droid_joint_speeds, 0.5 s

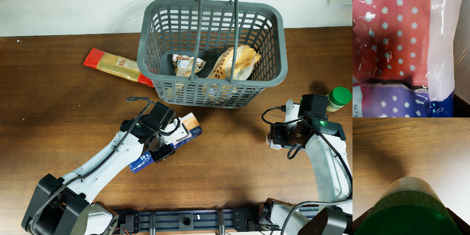R joints -16 74 49 -51 -3 -7, 246 -312 101, 26 -1 -97, -11 -99 -2, 66. L joints -35 86 53 -44 5 27, 240 75 79, 13 -20 -97, -86 -51 -1, 73. Camera 23 24 894, 36 0 -93, -2 -100 -1

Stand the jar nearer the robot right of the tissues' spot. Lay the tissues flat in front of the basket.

[0.12, 0.00, -0.14, 0.15, 0.03, 0.09, 0.79, -0.32, 0.35, 0.36, -0.02, 0.03, 0.16, 0.73]
